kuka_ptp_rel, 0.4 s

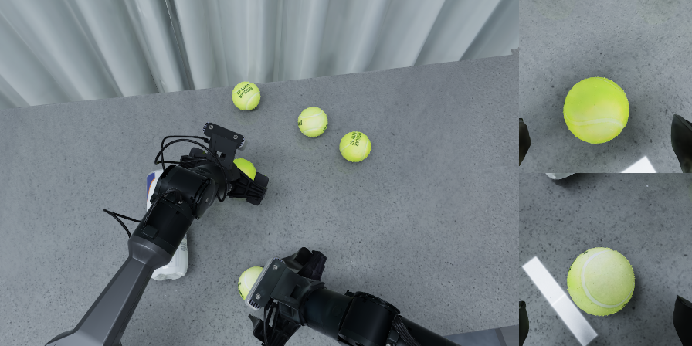R joints 51 75 -56 -1 40 2, 217 -30 96, 36 43 -83, 76 -64 0, 99. L joints -33 113 -105 -1 50 0, 444 4 99, 48 -31 -82, -54 -84 0, 99. Camera 138 3 737, 42 -6 -91, -15 -99 0

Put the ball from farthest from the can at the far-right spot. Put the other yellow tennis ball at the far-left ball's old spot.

R: PTP_REL {A1 -0.46, A2 3.71, A3 1.90, A4 0.89, A5 -5.84, A6 -1.02}
R: GRIP(99.5)
L: PTP_REL {A1 0.37, A2 2.80, A3 0.87, A4 -0.34, A5 -3.74, A6 0.57}
L: GRIP(99.6)
